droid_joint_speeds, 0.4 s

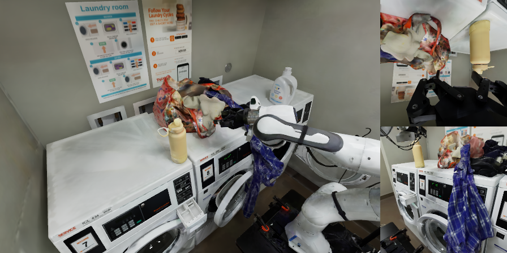R joints -5 -36 25 -137 62 168 -53, 535 185 253, 87 35 -36, -38 93 -2, 88. Camera 13 742 752, 65 -48 -60, -59 -81 0

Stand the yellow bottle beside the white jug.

[0.45, 0.22, -0.24, 0.19, 0.37, -0.08, -0.59, 0.00]
